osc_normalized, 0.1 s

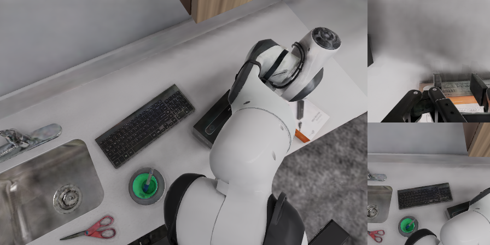R 458 -599 35, 4 -4 -100, 25 -97 5, 40. Camera 302 -132 776, 28 -15 -95, -48 -88 0

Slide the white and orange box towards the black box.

[-0.005, -0.001, -0.005, 0.000, 0.005, 0.000, 0.02]
